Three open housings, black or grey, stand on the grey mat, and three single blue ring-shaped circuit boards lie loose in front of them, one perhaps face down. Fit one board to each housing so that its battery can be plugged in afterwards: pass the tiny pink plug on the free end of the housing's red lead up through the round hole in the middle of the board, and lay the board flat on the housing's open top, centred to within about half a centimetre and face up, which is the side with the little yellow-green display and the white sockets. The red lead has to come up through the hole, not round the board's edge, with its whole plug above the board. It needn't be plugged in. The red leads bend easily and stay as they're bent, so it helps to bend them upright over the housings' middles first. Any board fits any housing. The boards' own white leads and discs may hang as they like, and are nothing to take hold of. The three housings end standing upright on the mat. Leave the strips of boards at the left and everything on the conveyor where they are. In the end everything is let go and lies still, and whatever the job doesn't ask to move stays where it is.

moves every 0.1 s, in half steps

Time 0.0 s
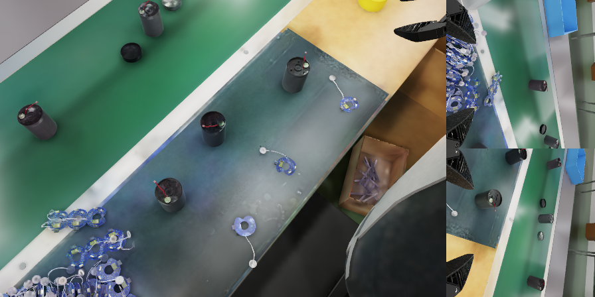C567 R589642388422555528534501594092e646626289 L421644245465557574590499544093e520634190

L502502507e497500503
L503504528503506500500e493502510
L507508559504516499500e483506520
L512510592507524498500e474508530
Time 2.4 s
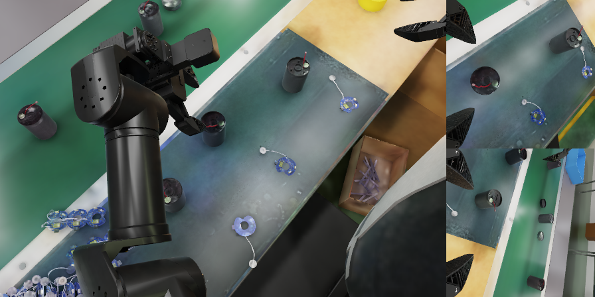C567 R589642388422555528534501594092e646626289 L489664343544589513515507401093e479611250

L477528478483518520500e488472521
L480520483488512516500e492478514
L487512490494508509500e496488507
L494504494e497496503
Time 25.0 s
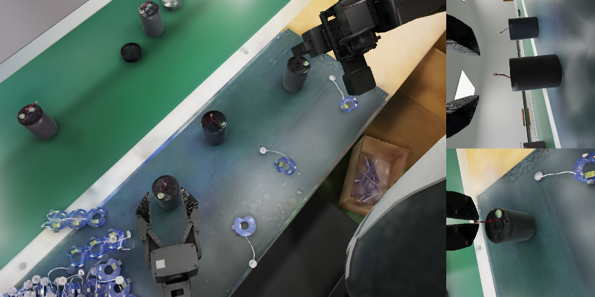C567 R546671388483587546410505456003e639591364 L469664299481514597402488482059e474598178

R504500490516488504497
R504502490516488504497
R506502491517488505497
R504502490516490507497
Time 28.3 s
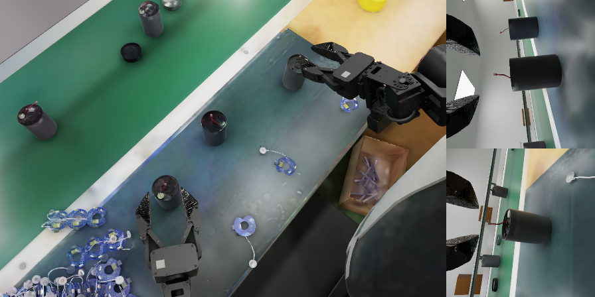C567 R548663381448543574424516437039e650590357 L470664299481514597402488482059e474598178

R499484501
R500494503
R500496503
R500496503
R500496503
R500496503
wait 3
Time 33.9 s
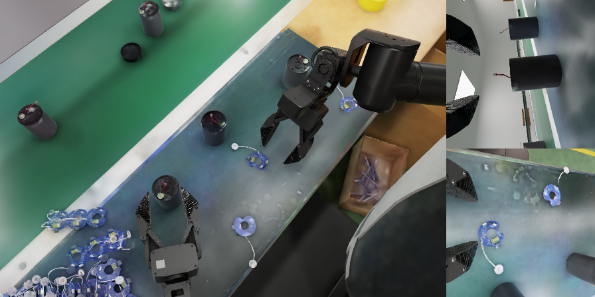C567 R527691327465586464428500570059e633628331 L470664299481514597402488482059e474598178

R445494514500490500500e441506532
R476496508e473502516
R494500500
R501502496
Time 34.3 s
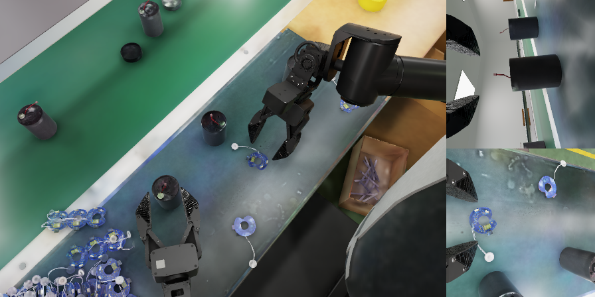C567 R522690329466587463426500568059e626628335 L470664299481514597402488482059e474598178

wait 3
R497504494
R494510492
R493512493
R496510496
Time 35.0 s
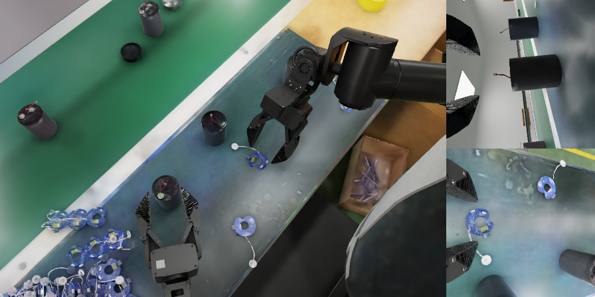C567 R522692327466586462426501568059e625629334 L470664299481514597402488482059e474598178

R494508497
R494508497
R494508497
R496506496
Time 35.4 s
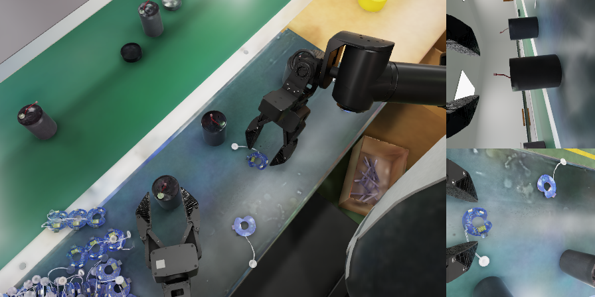C567 R521693326466586462426501568059e625629334 L470664299481514597402488482059e474598178

R496506496
R494506497
R497508500
R499508501
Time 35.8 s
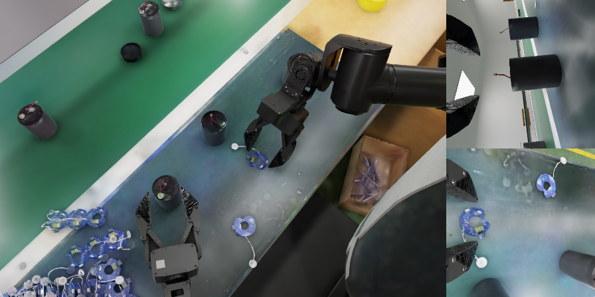C567 R520695325466586463426501568059e624630333 L470664299481514597402488482059e474598178

R499508501
R500508500
R500508500
R500510500
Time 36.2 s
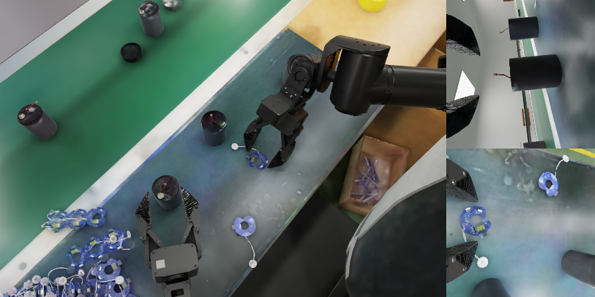C567 R520696326466587463426500568059e624630333 L470664299481514597402488482059e474598178

R501510499
R501508499
R501506499
hold
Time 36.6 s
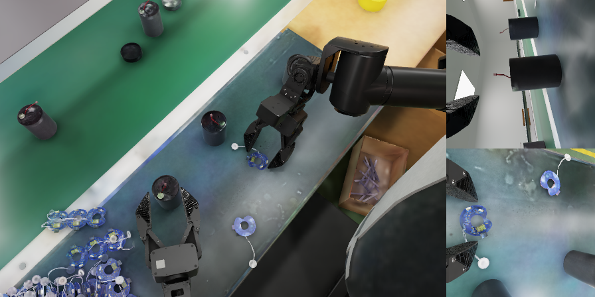C567 R520697326466587463426500568059e624630333 L470664299481514597402488482059e474598178

hold
hold
R500502497500500500483
R500500497500500500483
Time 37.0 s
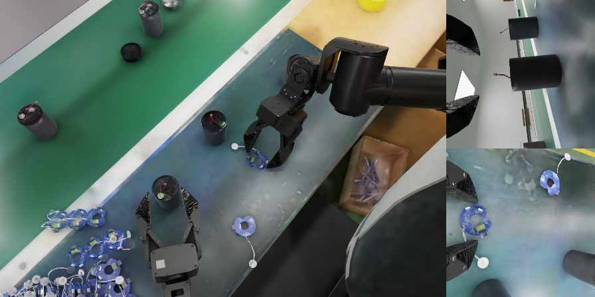C567 R520697326466586463426500568052e624630333 L470664299481514597402488482059e474598178

R501502499500500500487
R503504500501500499494
R503504500501500499495
R503504500501500499495
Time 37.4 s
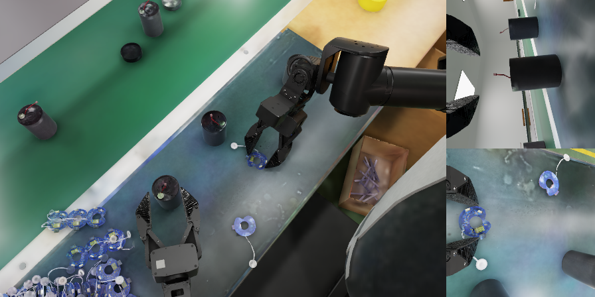C567 R520697326466586463426500567048e624630333 L470664299481514597402488482059e474598178

R503496500500500500505
R503490500
R501478501
R500470506
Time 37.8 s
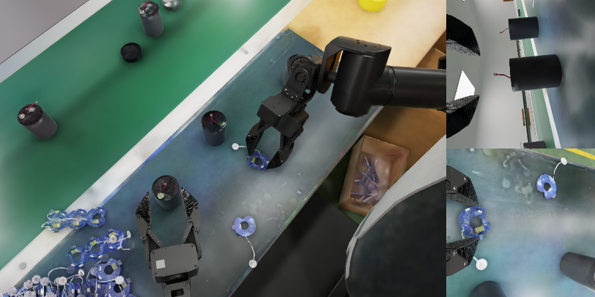C567 R520695324467586462426501567048e624630333 L470664299481514597402488482059e474598178

R499466507
R497466509
R496466507
R496464507
